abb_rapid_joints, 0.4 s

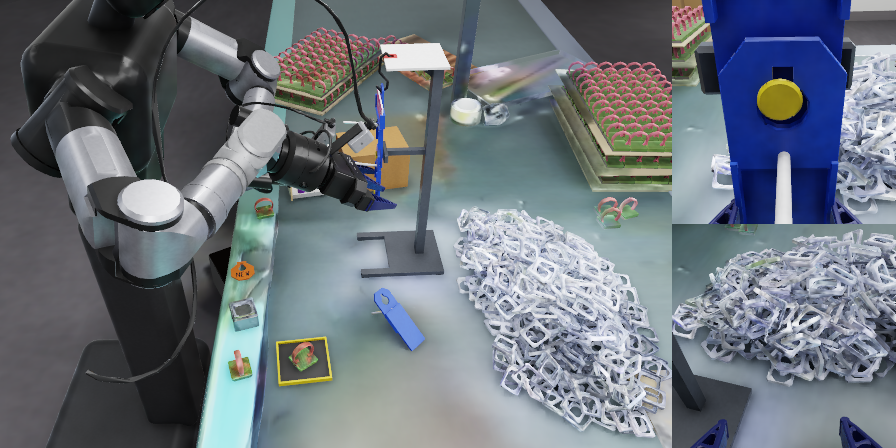R joints -54 -72 50 -132 -24 60 -20, 493 -146 307, 84 25 -49, 29 -96 1, 55. L joints -58 28 -84 -106 -31 95 -10, 483 24 233, 99 0 -13, 0 -100 -1, 44. Camera 384 -1032 962, 1 78 -63, 100 -2 -1
T_ROB_R: MoveAbsJ [-54.4,-71.9,50.2,-132.5,-24.2,60.4,-20.1], vmax, fine, tool0;
T_ROB_R: g_MoveTo 54.6;
T_ROB_L: MoveAbsJ [-58.3,27.5,-83.8,-105.5,-30.9,94.6,-10.5], vmax, fine, tool0;
T_ROB_L: g_MoveTo 43.8;

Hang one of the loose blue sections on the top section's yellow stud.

T_ROB_R: g_MoveTo 54.4;
T_ROB_L: MoveAbsJ [-56.6,29.0,-82.2,-107.3,-30.3,92.5,-8.8], vmax, fine, tool0;
T_ROB_L: g_MoveTo 30.4;
